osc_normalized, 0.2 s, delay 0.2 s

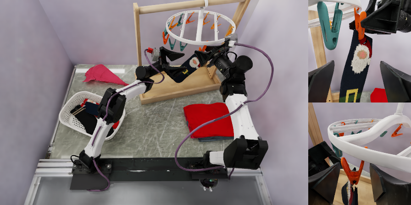R 415 -223 448, 79 57 21, 59 -81 -1, 52. L 419 -149 374, 2 -81 59, -100 -5 -3, 83. Camera -176 5 957, 52 -2 -85, 0 -100 2

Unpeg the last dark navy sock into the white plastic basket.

[0.000, 0.000, 0.000, 0.000, 0.000, 0.000, -0.22, 0.000, 0.001, 0.006, -0.004, -0.001, 0.004, -0.94]
